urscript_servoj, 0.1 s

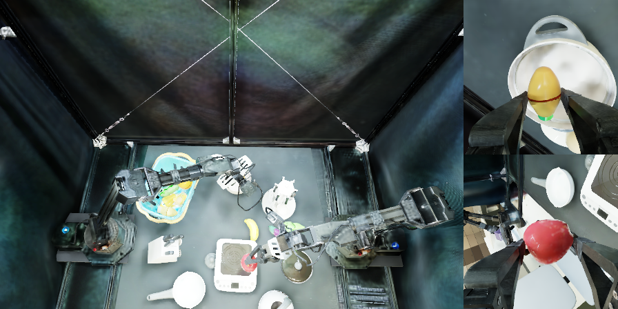R joints 12 -23 39 7 16 83, -108 -69 234, -22 81 -55, 14 -53 -84, 53. L joints 23 33 -14 7 54 69, 251 -34 63, 20 -24 -95, -62 72 -31, 36. Camera -233 3 1240, 44 0 -90, 1 -100 1
servoj([0.2125, -0.3954, 0.6850, 0.1208, 0.2735, 1.4439]) # right
rq_move(39) # right
servoj([0.4075, 0.5770, -0.2496, 0.1197, 0.9352, 1.2046]) # left
rq_move(110) # left

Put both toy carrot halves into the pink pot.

rq_move(81) # right
servoj([0.4103, 0.6368, -0.2659, 0.1219, 0.9043, 1.2061]) # left
rq_move(153) # left
